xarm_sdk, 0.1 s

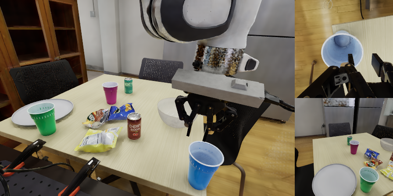R 321 -364 178, 0 0 -100, 14 99 0, 35. Camera -8 -325 420, 86 26 -43, 31 -95 4
arm.set_servo_cartesian([321.1, -364.4, 178.2, 179.7, 0.0, 171.9])
arm.set_gripper_position(347)

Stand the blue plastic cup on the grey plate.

arm.set_servo_cartesian([326.0, -385.2, 159.4, 180.1, 0.1, 172.6])
arm.set_gripper_position(350)
